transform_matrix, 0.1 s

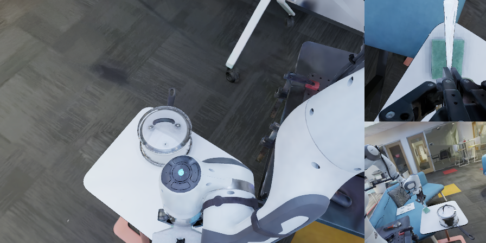R 372 413 106, -3 2 -100, 96 27 -3, 6. Camera 313 594 974, 17 -47 -87, -94 -34 0
matrix: -0.268 0.963 -0.033 0.372 0.963 0.269 0.020 0.413 0.029 -0.026 -0.999 0.106; gripper: 0.006

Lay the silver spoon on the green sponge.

matrix: -0.261 0.965 -0.008 0.384 0.965 0.261 -0.006 0.413 -0.003 -0.010 -1.000 0.096; gripper: 0.000
